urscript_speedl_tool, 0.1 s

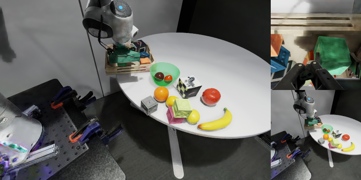R -79 412 662, -9 86 51, -99 -2 -15, 55. Camera 493, 0 71 70, 100 0 0

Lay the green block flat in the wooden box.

speedl(in_tool([0.004, 0.000, 0.007, 0.00, 0.00, 0.00]), a=5)
rq_move(212)
